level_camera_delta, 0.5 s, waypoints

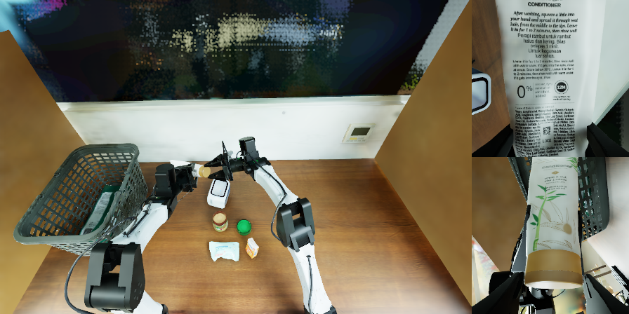R -120 635 526, -98 15 -12, 18 93 -31, 45. L -186 655 549, 33 35 88, -13 -90 41, 50. Camera 894, -1 73 69, 100 2 0

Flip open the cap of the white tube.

R503496493504525492490 L502498499501500500489
